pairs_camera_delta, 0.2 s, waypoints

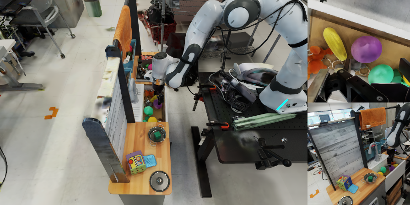R 27 -20 1187, -2 65 76, 29 73 -62, 85. Camera 895, 1 -64 -77

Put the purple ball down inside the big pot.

position x=+2 y=-6 z=+1 rotation rx=+0.7 ry=-1.3 rz=-1.0
